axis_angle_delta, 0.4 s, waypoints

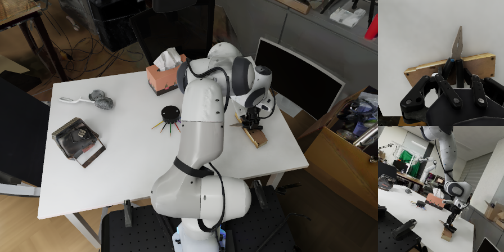R 540 -303 42, -2 0 -100, 100 9 -2, 55. Camera -303 51 1146, 61 -4 -79, -7 -100 0

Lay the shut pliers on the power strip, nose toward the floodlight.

position: -0.2 0.1 1.1; rotation: -0.09 -0.42 -0.90 2.3; gripper: 7.6
